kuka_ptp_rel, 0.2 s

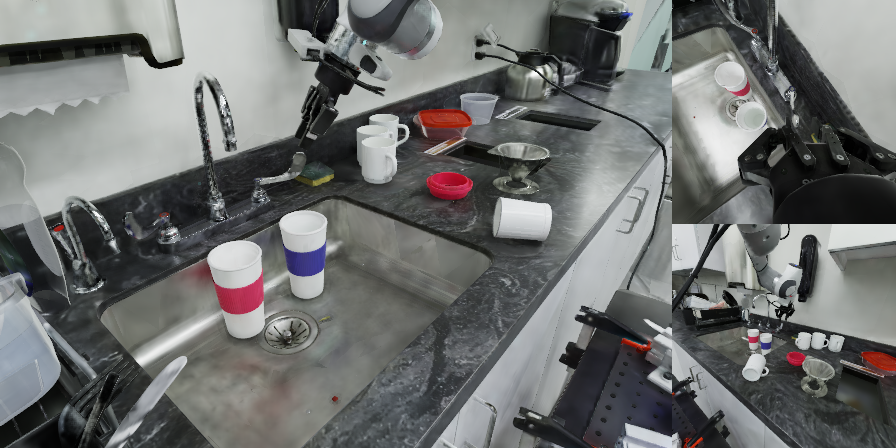R joints -50 40 52 -101 -10 147 119, 740 -5 142, 35 36 -87, 82 -56 10, 39. Camera 133 572 410, 59 -65 -49, -75 -66 -2

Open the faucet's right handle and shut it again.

PTP_REL {A1 0.16, A2 -0.01, A3 -0.14, A4 0.09, A5 0.11, A6 -0.02, A7 -0.06}
GRIP(40.1)
